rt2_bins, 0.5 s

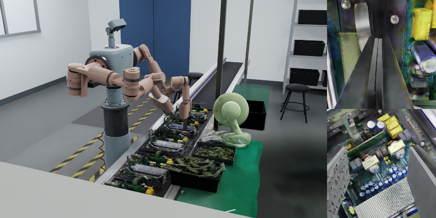R 374 6 203, 21 54 -81, 87 -49 -10, 39. L 425 179 59, 1 -1 -100, 1 -100 1, 0. Camera 946 -1677 893, -32 88 -34, 94 34 0

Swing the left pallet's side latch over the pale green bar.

0 128 128 128 128 128 128 130 134 123 110 128 128 128 255
